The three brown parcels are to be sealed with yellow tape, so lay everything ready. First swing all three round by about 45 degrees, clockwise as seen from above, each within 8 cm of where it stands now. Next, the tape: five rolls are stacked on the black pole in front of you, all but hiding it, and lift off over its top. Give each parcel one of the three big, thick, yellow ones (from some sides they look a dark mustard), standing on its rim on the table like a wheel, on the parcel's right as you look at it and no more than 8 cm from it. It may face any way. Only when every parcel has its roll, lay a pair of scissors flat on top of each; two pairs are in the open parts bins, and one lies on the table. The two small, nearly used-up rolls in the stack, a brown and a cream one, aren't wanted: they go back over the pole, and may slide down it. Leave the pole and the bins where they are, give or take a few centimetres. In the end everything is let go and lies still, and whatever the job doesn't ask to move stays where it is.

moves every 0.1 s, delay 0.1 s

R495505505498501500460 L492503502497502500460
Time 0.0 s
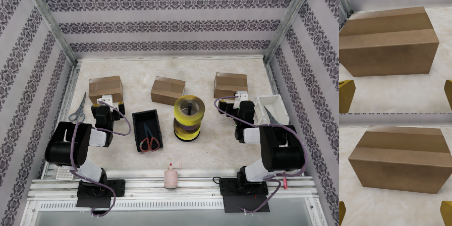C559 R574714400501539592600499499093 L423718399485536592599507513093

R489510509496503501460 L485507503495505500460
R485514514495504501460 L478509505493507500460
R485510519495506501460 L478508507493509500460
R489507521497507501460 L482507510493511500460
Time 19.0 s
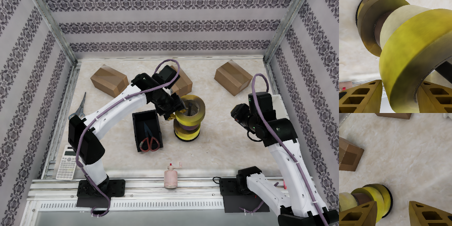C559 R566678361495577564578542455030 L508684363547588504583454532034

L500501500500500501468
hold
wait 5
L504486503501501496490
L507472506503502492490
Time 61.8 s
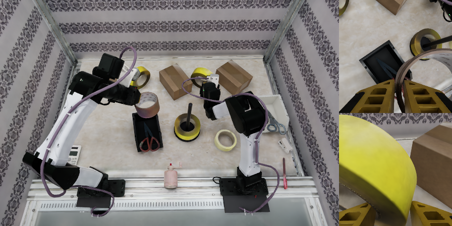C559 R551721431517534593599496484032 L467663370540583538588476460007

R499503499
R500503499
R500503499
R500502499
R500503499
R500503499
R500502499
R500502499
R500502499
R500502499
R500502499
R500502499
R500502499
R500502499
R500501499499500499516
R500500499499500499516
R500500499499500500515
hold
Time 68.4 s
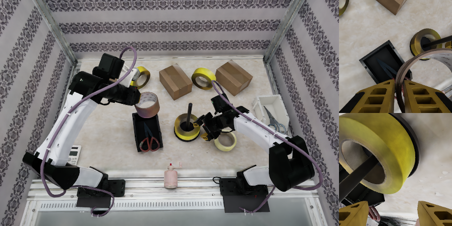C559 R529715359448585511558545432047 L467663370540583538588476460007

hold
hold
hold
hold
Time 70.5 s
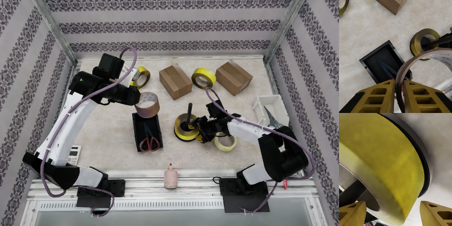C559 R525725362444581516555551434052 L467663370540583538588476460007

R501509497
R502509497
R501507498
R500504500
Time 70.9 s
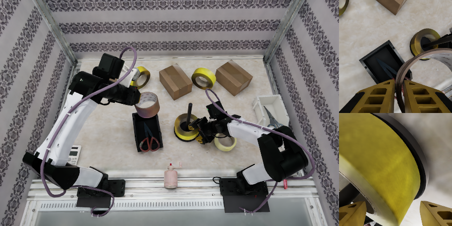C559 R525727361444581515555551434052 L467663370540583538588476460007

hold
hold
hold
hold
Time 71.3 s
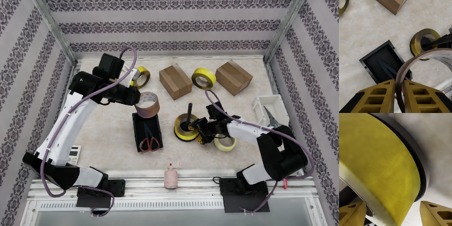C559 R525727361443581516555552434052 L467663370540583538588476460007

hold
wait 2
R501500499500500499460
R501500499500500499460
R502501499500499499463
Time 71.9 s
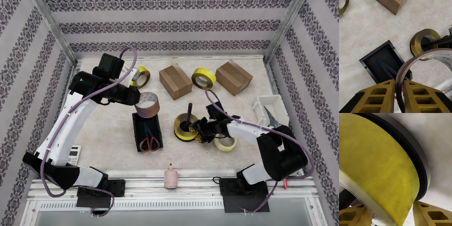C559 R524727361443580516555552434037 L467663370540583538588476460007

R503502499500500498464
R503502499500500498464
R503502499
R503502499
R503502499
R503502499
R503502499
R503502499
R503502499
R500487501503499501490
R498472503505498503490
R496463505507497505490
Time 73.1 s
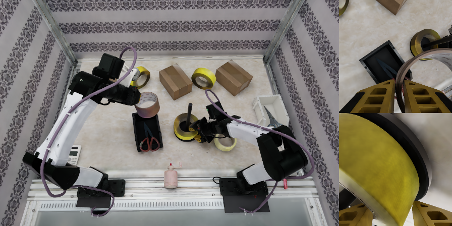C559 R524727361443580516555552434037 L467663370540583538588476460007

R496449506508497505490
R493436511510497506490
R491430515511498507490
R492428514511498507490
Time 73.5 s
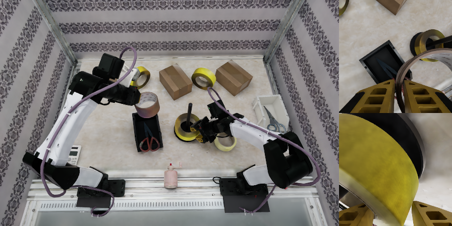C559 R525720359443581514555550433036 L467663370540583538588476460007

R494431509508498505490
R496436505507498505490
R497434504507498505490
R497431503507498505490
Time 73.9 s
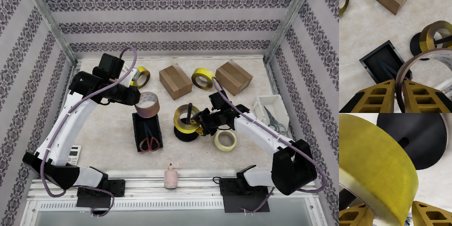C559 R524706361443580516555552434035 L467663370540583538588476460007

R497433503507498505490
R497431503508497505490
R499431501508498505490
R499434500507498505490
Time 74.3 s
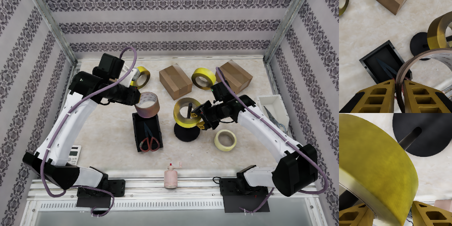C559 R524693362443580516555552434035 L467663370540583538588476460007

R499434500511498507490
R499435499513497509490
R500442499513497510490
R500435499519497513490
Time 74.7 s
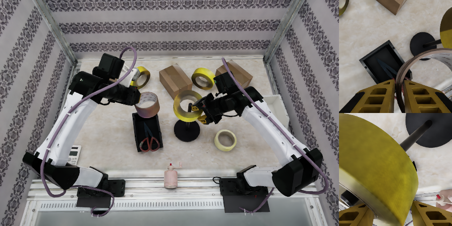C559 R524680362442579518554554436035 L467663370540583538588476460007

R500427499525497517490
R499430499525497517490
R511434499525496512490
R523441501525496507490
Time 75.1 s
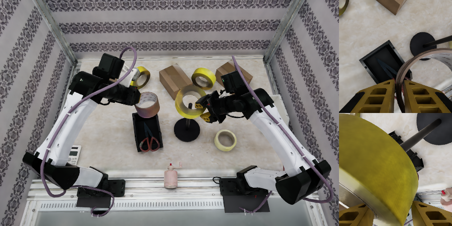C559 R526672361438574525551563441035 L467663370540583538588476460007

R531446501524496502490
R536456499522495497490
R537463497521493493490
R537470499520493490490
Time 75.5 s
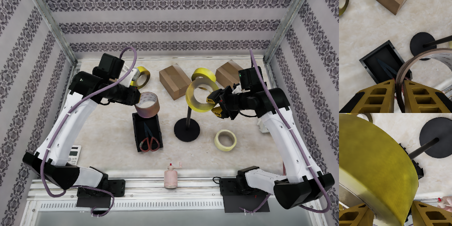C559 R537665363441573535552567447035 L467663370540583538588476460007

R535475506521493488490 L511499502
R533478515522493486490 L521499504
R530480520522495487490 L526498505
R529482527522496486490 L534493509
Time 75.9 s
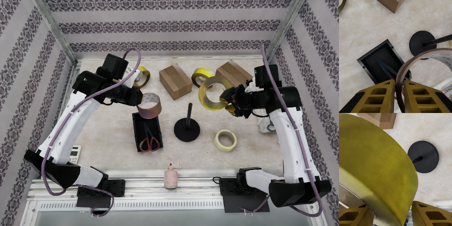C559 R549664365450577541561564454035 L470664369539585536588477459007

R528482531522496485490 L538488512502497498494
R528481536523496485490 L543486514503497498494
R530479540525497484490 L544488514503497498494
R531477543526498484490 L543491513502496498494
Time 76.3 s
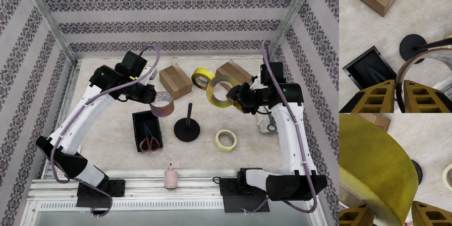C559 R558668371460580544571558459035 L483663371539585535587477457007

R532477543527498483490 L543491513502496498494
R533479544526498483490 L544491512502496498494
R534482544524499482490 L543492511502496499494
R535484544523499482490 L541493510501497499494
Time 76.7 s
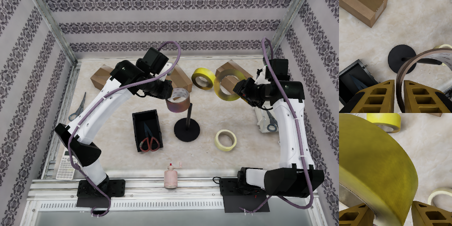C559 R567669379472579554579551467035 L498662375541584536587476457007

R537485545522499481490 L526496506501497500494
R539484547522500480490 L510498503500497501494
R537481546522500480490 L498499499500497501494
R538480546522500479490 L498496500
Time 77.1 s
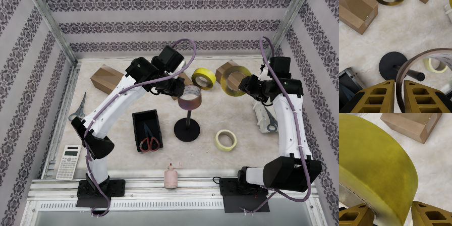C559 R576673388484579560587540470035 L507661377541584537588476458007

R540479546521501479490 L499496501
R540478545521501479490 L499496500
R541479546520502479490 L500496500
R542478547520502478490 L500496500
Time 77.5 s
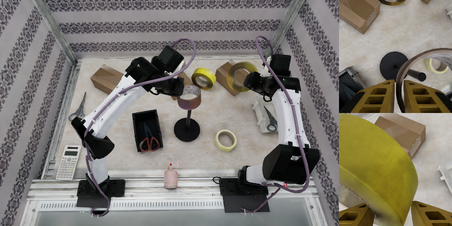C559 R585676397497577564592527473035 L506661377540584537588476459007

R541476546519503478490 L500496499
R543475546519503477490 L501497499
R544475546519504477490
R543473544518504477490
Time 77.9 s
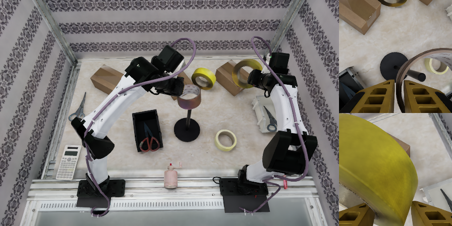C559 R594681406509574567596512474034 L506661377540584538588476460007

R545473545518505477490
R546471546517505476490
R545468544518505477490
R547464546518506476490
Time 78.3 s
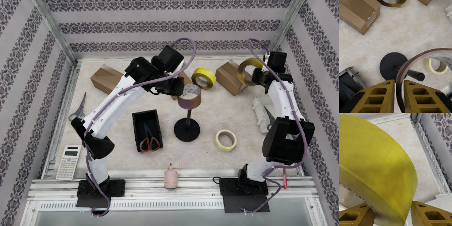C559 R603688415522571567596495473034 L506660377540583538588476460007

R547457547520506476490
R538450540520505480490
R537446538521505481490
R530443532521504485490
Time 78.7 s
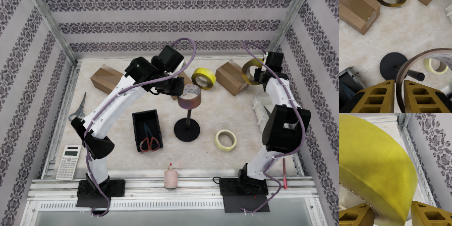C559 R611694422534568565594480472034 L506660377540583538588476460007

R532444534521504484490
R532448533520504485490
R531450533519505485490
R530450530519505486490
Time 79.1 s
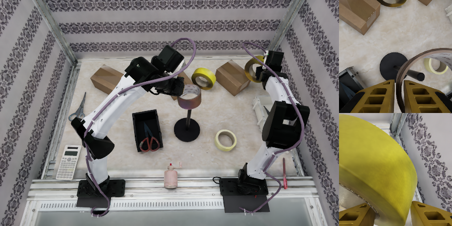C559 R615694426539564566592472472033 L506660377540583538588476460007

R528447528519505487490
R526445526520504488490
R525446526520504489490
R525447525519504489490
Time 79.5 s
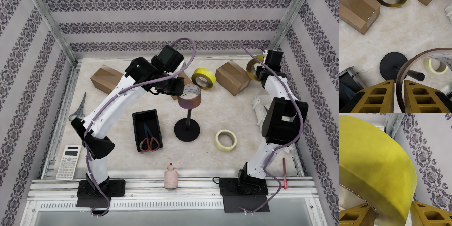C559 R618695429543561567590466472033 L506660377540583538588476460007

R525447525519504489490
R524446524519505490490
R522446521519505491490
R520446519519504492490
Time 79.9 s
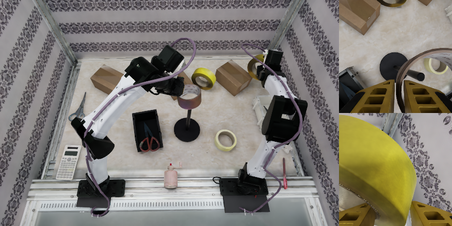C559 R620696432546559567589463472032 L506660377540583538588476460007

R518446518519504493490
R518446517519504493490
R518447517518504494490
R518447517518504494490
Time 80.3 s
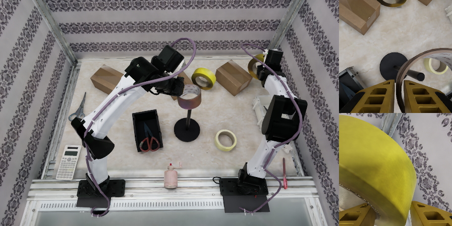C559 R621695432546558567588462472032 L506660377540583538588476460007

R516450516518504494490
R511461513515503495490
R504474509510501497490
R501483505507500498490
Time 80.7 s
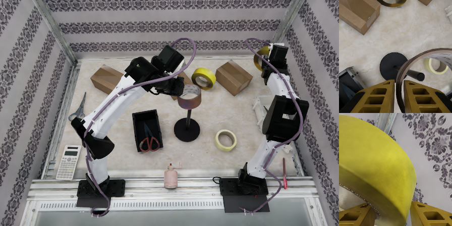C559 R625686435551549571585462464032 L506660377540583538588476460007

R500487504505499499490
R499490502504499499490
R499493501
R499495500
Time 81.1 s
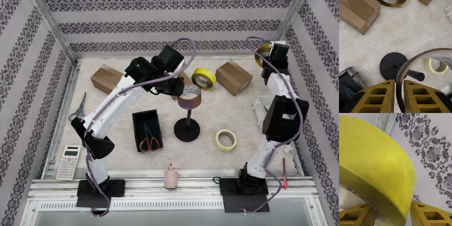C559 R625684437552545573585463463032 L506660377540583538588476460007

R498497499
R498498499
R498498498
R498498498
R498498499
R498498498
R498498499
R498498499
R499499499
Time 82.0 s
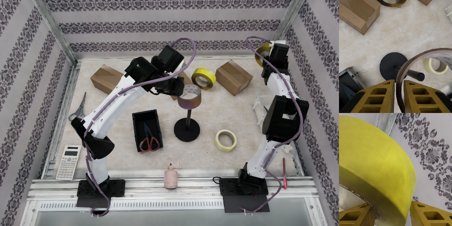C559 R625683437552544573585462463032 L506660377540583538588476460007

hold
hold
R499503499
R499503499
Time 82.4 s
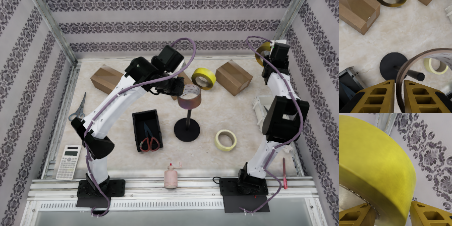C559 R625682437552543574585462462032 L506660377540583538588476460007

R500504499
R500518499 L502502501500504500494
R500532499498501500490 L503503502500507500494
R500544500 L506506502500512500494
R500548502 L509510502499516500494
R500542506 L508511504499515500494
